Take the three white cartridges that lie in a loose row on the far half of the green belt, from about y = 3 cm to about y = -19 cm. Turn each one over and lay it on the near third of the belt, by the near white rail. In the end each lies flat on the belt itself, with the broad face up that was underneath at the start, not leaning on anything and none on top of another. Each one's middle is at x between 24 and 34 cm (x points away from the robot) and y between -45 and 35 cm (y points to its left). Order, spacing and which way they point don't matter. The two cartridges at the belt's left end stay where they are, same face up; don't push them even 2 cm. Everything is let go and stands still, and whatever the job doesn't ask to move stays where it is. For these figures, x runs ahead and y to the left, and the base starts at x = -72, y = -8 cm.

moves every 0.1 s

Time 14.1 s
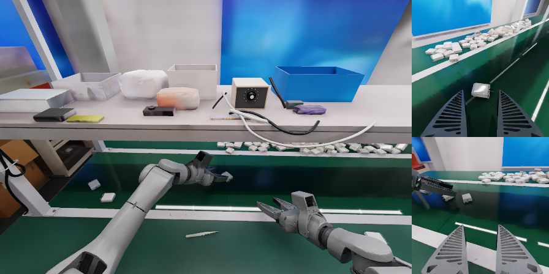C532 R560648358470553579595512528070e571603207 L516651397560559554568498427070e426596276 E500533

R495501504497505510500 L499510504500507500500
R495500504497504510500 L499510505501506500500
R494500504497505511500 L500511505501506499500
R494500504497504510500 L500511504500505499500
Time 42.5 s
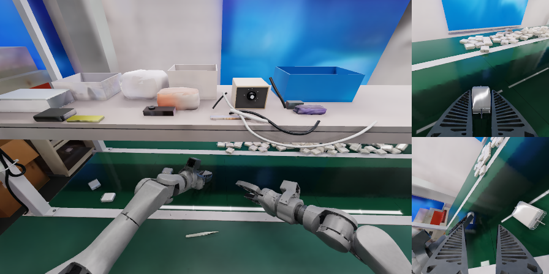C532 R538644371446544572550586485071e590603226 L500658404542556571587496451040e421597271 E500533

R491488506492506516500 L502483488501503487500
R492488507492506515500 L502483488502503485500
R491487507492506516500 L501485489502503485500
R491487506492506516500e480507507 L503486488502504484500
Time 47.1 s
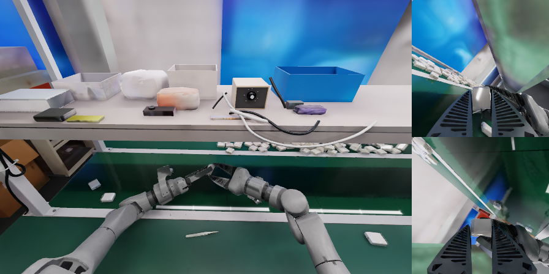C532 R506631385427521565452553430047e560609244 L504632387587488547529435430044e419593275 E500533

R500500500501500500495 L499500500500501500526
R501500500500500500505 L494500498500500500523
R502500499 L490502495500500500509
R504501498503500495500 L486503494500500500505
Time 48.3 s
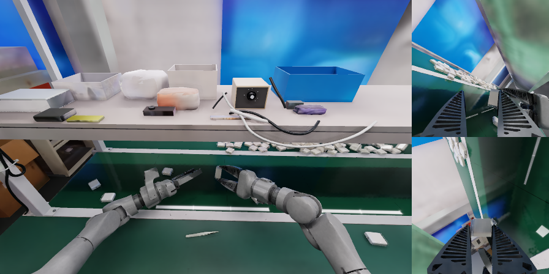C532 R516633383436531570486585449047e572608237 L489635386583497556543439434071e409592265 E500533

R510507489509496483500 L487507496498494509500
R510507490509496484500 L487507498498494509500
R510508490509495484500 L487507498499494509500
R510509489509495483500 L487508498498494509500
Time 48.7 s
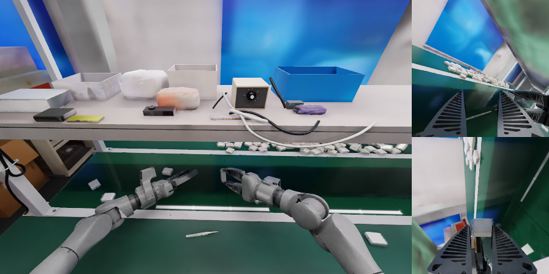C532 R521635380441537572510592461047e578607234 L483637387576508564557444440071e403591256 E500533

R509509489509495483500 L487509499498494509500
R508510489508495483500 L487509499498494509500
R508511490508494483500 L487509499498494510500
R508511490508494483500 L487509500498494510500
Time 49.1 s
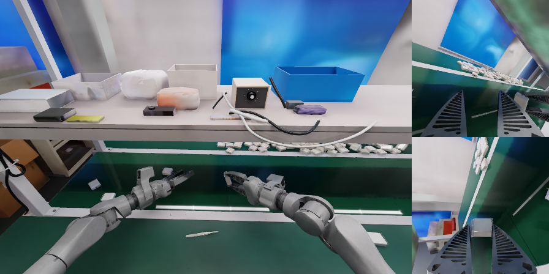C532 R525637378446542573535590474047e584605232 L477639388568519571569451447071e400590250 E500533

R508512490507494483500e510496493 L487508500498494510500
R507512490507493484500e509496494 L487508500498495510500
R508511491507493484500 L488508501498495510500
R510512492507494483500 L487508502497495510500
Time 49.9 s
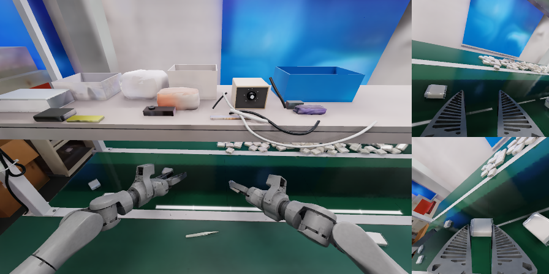C532 R532646374456550574576565502047e594601229 L466644391547539579588470463071e396587245 E500533

R505513494506492484500 L486507504497495510500
R504510496506492483500 L487505505497495511500
R503508497506492483500 L488505505497495511500
R503508498506492483500 L488505505497495510500
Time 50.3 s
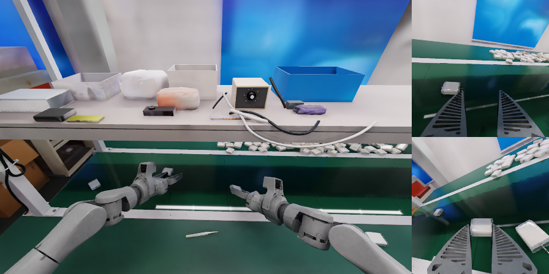C532 R533650373460554574588545515047e599599230 L460647392534549580594481471071e396587247 E500533

R503509497506492483500 L487505506497495510500
R503507498506491483500 L488504506497496510500
R503507499506491483500 L489503507497496510500
R502506499506491483500e507496507 L488504507497496509500
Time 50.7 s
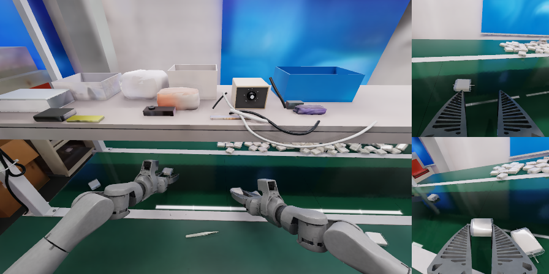C532 R534653372464556575593520529047e603596233 L454649394522557579597493478071e398587251 E500533

R501505499505490484500e506496507 L489503507498497508500
R500505498504491486500 L489503507499499504500
R501505499504492488500 L490503507
R501505499503496493500 L487505507
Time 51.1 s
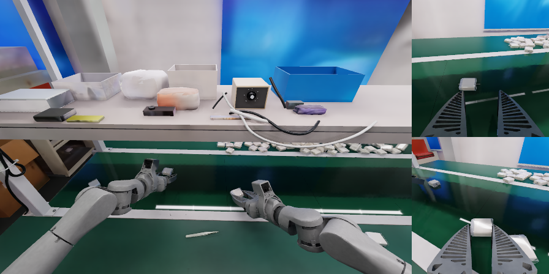C532 R534655372466558574592502540047e605595235 L451651396518559579598497480071e398587254 E500533

R501504499501499497500 L487503507
R501505499 L488503507
R502505499 L490502506
R501504500 L491502506
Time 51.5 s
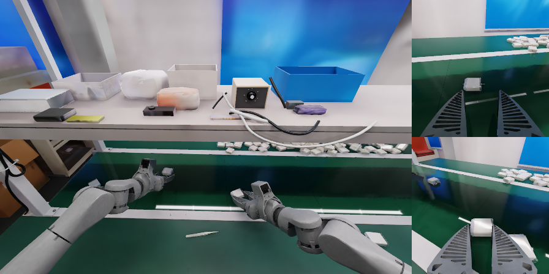C532 R535656372467558575591500540047e605595235 L448652397518559579598497480071e397586255 E500533

R500504499 L491502505
R500504499 L493501505
R500503499 L494501505
R500504499 L495502505
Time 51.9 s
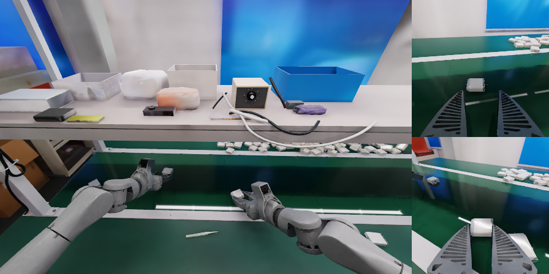C532 R535657372467558575591500540047e605595235 L446653399518559579598497480071e397586255 E500533

R500504499 L495503504
R499504499 L495502504
R499503499 L496502504
R499502499 L496502504
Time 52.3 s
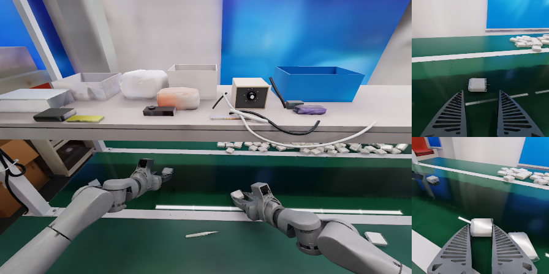C532 R535658372467558575591500540047e605595235 L445654400518559579598498480071e397585256 E500533

R500502499 L497501503
R500503499 L497501503
R500503499 L497501503
R499502499 L497502503
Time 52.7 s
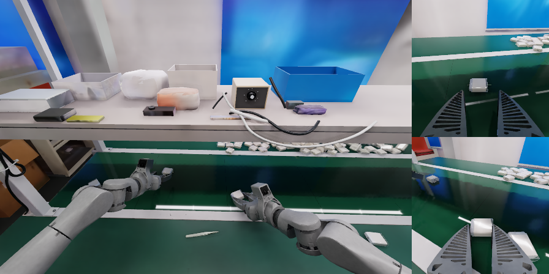C532 R535658372467558575591500540047e604595235 L444654401518559579598497480071e397585256 E500533

R499502499 L497501503
R500502499 L497501503
L497501503
R500502499 L497502503
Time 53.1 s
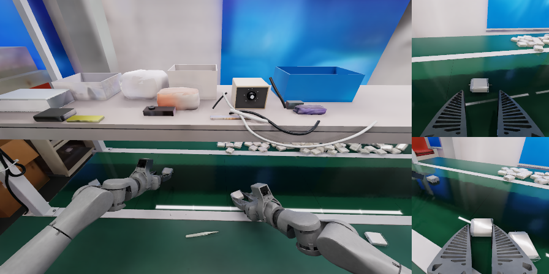C532 R535658372467558575591500540047e604595235 L443655401518559579598497480071e397585257 E500533

R500502499 L497502503
R500502499 L496501503
L497501503
R500502499500500500521 L498501502
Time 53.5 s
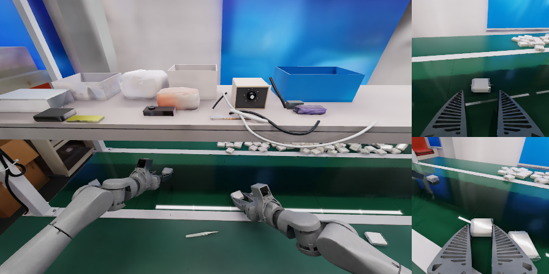C532 R535659372467558575591500541050e604595235 L443655402518559579598498480071e397585257 E500533

R500502499500500500521 L499500501
R500502499499500500514
hold
hold
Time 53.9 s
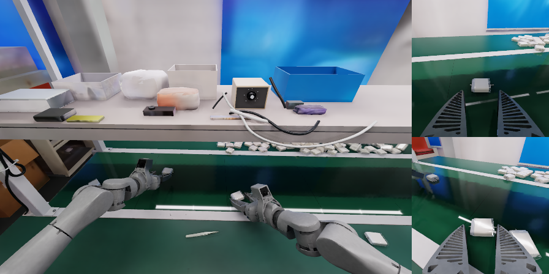C532 R535659371467558574591500541067e604595235 L443655402518559579598498480071e397585258 E500533

hold
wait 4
R502495497 L500503505500499501500
R504490493 L501507509
R505493494 L501504508
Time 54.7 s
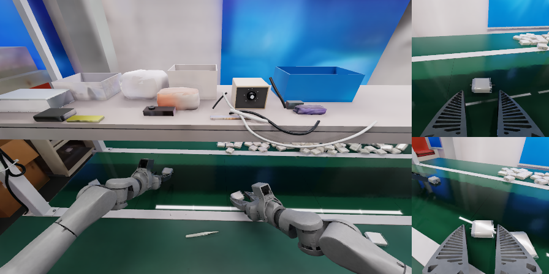C532 R535657370466558574591500541067e606594234 L443657404516559579598499481071e399586259 E500533

R505496492 L500501507
R506492491 L501503507
R507490489 L502504508
R505495491 L502502506
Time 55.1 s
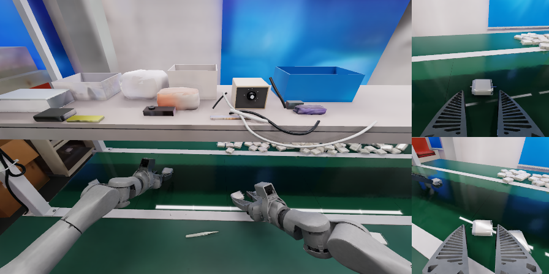C532 R536653368466558574591500541067e608593232 L443659406516559579598499481071e400586262 E500533

R501499495499502504500 L502503508
R498499499497505508500 L502506510
R495499502496507512500 L502506512
R495498503496508514500 L503506513
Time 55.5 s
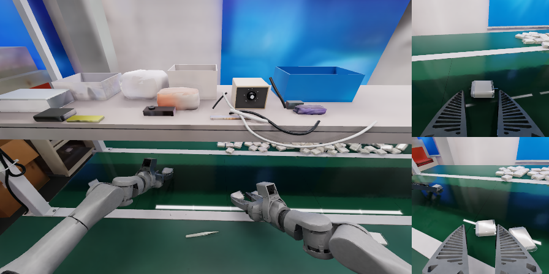C532 R534652368464557574593514535067e606594230 L444662410516559579598499481071e402587265 E500533

R495498503495508515500 L503504511
R493498502495508516500 L502502509
R493498503495508515500 L501500505501499500495
R494498502495508515500 L501500503501499500495
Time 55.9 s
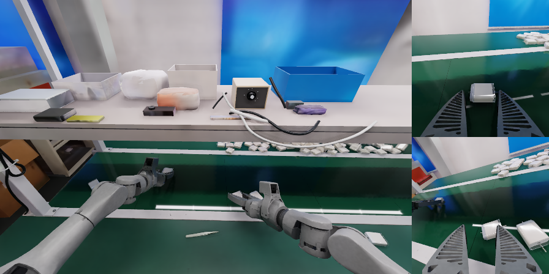C532 R531651369460554574590536523067e600598228 L444663413516559579598499481068e404587268 E500533

R495497503495508515500 L500500501500500500490
R494498502494508516500 L500501500500500500490
R494498503494507516500e480510495 L500500500500500500490
R495498503494507515500e480509495 L500501499500500500490
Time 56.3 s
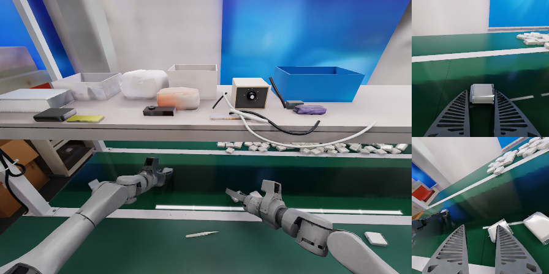C532 R529649371455550574582557511067e594601227 L444663413516559579598499481052e404587268 E500533

R493500501493507515500 L500501499500500500490
R494501501493507515500 L500500499500500500490
R495501502493506514500 L500500499500500500490
R495500502493506515500 L500500499500500500495
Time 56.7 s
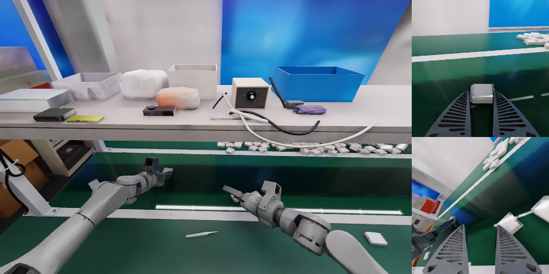C532 R525649371451547573567574499067e587604226 L444663413516559580598499481048e404587268 E500533

R497500503494506513500 L503496497500500500495
R497499503494505511500 L507492496500500500495
R498499503495504509500 L508490496500500500505
R499499503496503507500 L509491495500501498500
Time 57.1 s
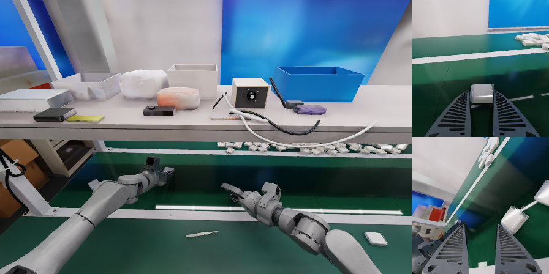C532 R523648372447544573555583489067e583605227 L447660412516558580598500481048e404587267 E500533

R500500503497503507500 L511491493501502496500
R500500503497503507500 L512491493501502495500
R499499503496503507500 L513491493502502494500
R500499502497502504500 L510492496502502496500
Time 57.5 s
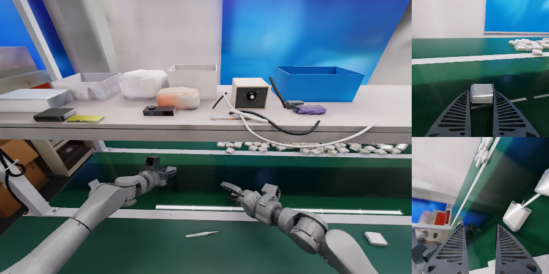C532 R521648372445542572546587483067e581606227 L451657409521556580597494478048e402588264 E500533

R501500502498502504500 L509493495501503495500
R500499502497503506500 L512491495502503493500
R499499503496503507500 L512490494503503493500
R500500503496503507500 L513492492502503493500
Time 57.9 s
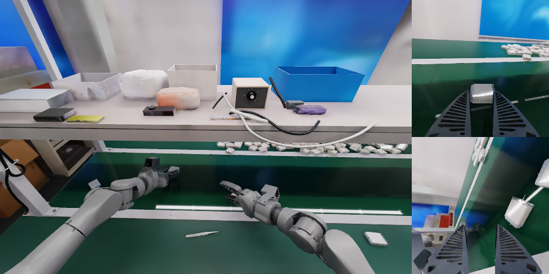C532 R520647373444540572537590478067e578607228 L455655407529552580596487474048e401588261 E500533

R502500502497502504500 L508493495501502495500
R501500502497502504500 L509493496502503495500
R499499502497502506500e490502502 L511491495503504493500
R499500502496503507500e488503502 L511492494502503492500
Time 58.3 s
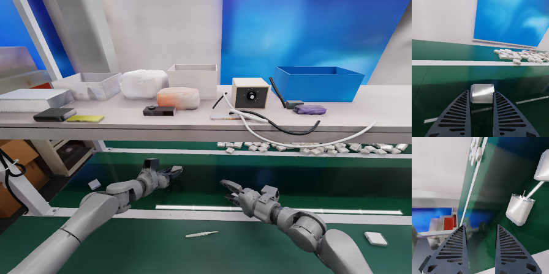C532 R519647373442539572529592474067e576607228 L460652405536547580593481469048e400588258 E500533

R498500502495503507500 L510493493502503493500
R498500503495502507500 L511492493502504493500
R499500503496502507500 L511493493502504492500
R499500503496503507500 L510492494502503492500
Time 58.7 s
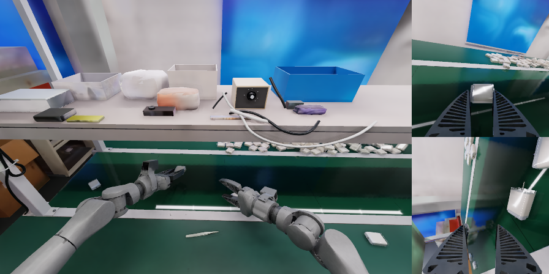C532 R517646374440537571518593467067e573608230 L465650402545541579589473463048e400588256 E500533

R499500502496503507500 L510493494501503493500
R500497503495502507500 L511492494501504493500
R500495503495502507500 L510491495502504492500
R499494503495502507500 L510491495502504492500e504505496
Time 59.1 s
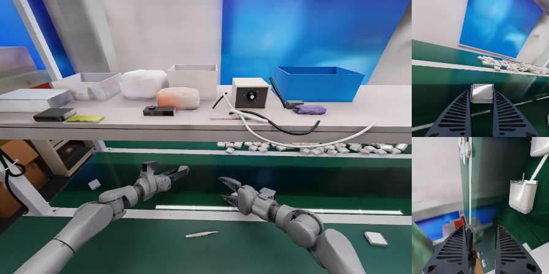C532 R516644375438534570507592461067e571608231 L469647399554535577584465458048e400589255 E500533

R499495502496502506500 L509493495502503493500
R500495503496503506500 L510494494501503493500
R500495503495503507500 L510493494501504492500
R499494503494503508500 L511491495502505491500
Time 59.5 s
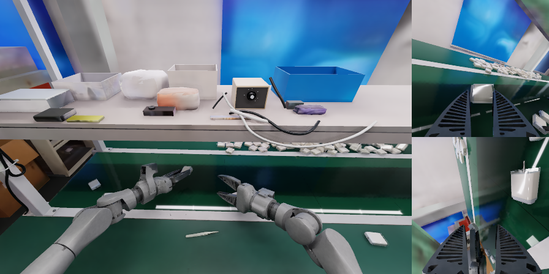C532 R514642375436532570496589455067e568609231 L474645396561528574577458452048e402590254 E500533

R500495503495502506500 L508492497502503493500
R500495503495502506500 L509491497501503493500
R500495504495502508500 L512490495502505492500
R500495504494503509500 L512490495502505492500
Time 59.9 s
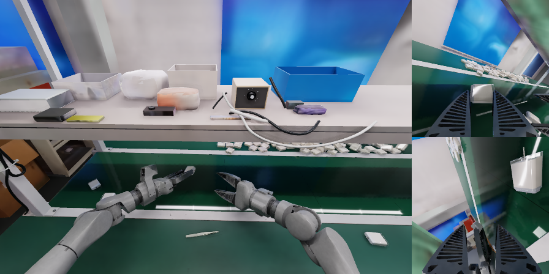C532 R512639376434529569485585450067e566609232 L478643394568520570569451447048e403591256 E500533

R501497503495502506500 L508491498501503494500
R500496502495502505500 L509491497501504493500
R499494503494502507500 L511490495502506492500
R498493503494502508500 L511490496502505491500
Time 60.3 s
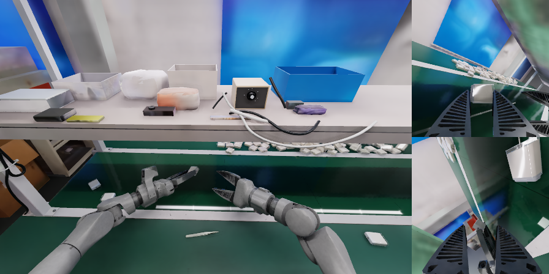C532 R510636376432528568476579444067e563609233 L483641391575513565561446442048e405592258 E500533

R500496503496502506500 L507491500501503494500
R501498503496502505500 L507492499501503494500
R501498502495501506500 L508490497501504493500
R500497503495501506500 L508492498501504493500
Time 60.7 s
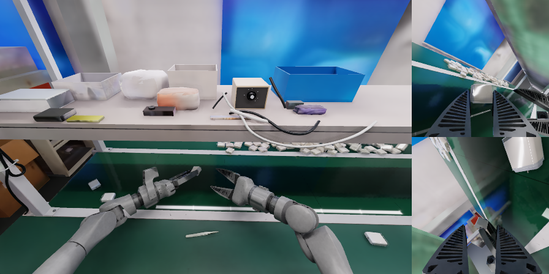C532 R509634377431525568468573440067e561609234 L486639389579506561553442438048e407592261 E500533

R500498503495502505500 L507491499501504494500
R500498502496502504500 L505492500501503495500
R501497501496501504500 L505491500501503496500
R501498501496501504500 L505492500501503496500
